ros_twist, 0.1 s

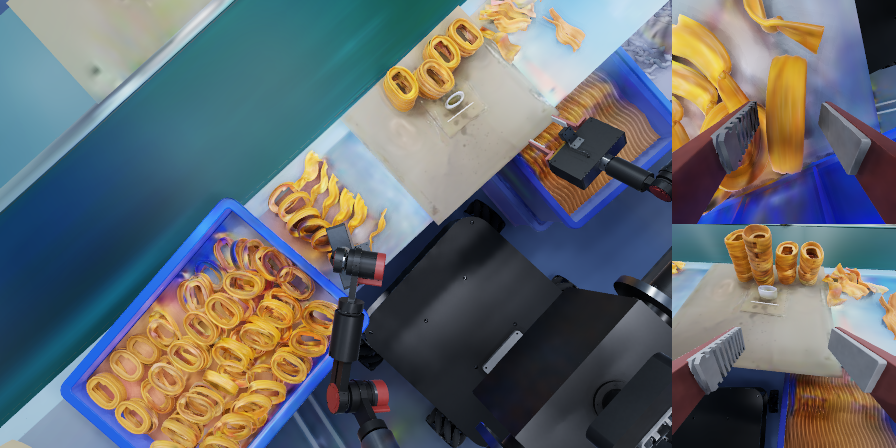R 308 -403 137, 77 0 -64, 1 -100 0, 70. L 449 106 47, -4 -9 -100, -87 50 -1, 47. Camera 486 121 1530, 2 -3 -100, -73 -68 0

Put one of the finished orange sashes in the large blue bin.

right_twist: {linear: {x: 0.000, y: 0.000, z: 0.000}, angular: {x: 0.00, y: 0.00, z: 0.00}}
right_gripper: {position: 0.070}
left_twist: {linear: {x: -0.002, y: -0.004, z: -0.010}, angular: {x: 0.00, y: 0.00, z: 0.00}}
left_gripper: {position: 0.046}
